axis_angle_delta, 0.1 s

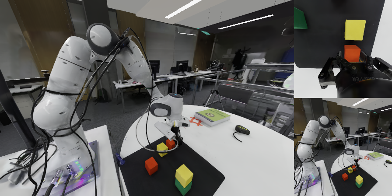R 519 -152 28, 0 0 -100, -7 100 0, 74. Camera 174 -492 540, 42 83 -37, 88 -46 -3

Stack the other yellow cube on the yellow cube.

position: -0.4 0.0 2.2; gripper: 8.7
